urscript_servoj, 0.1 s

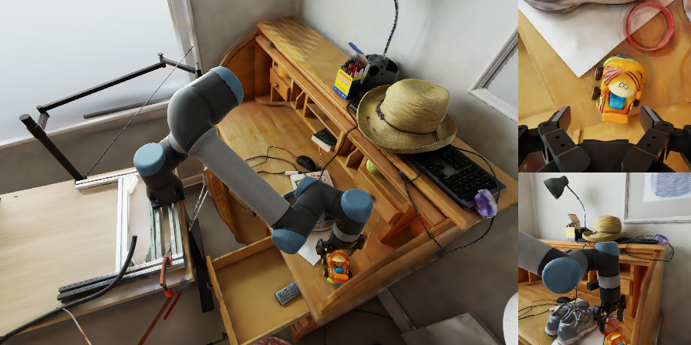R joints -239 -53 80 -120 -92 228, 475 -554 311, 1 -7 -100, 96 -29 3, 80. Camera 113 -748 1139, 25 58 -78, 92 -40 0
servoj([-4.1788, -0.9314, 1.4010, -2.1023, -1.5986, 3.9717])
rq_move(14)

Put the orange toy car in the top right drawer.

servoj([-4.1598, -0.8867, 1.3493, -2.0912, -1.6071, 4.0915])
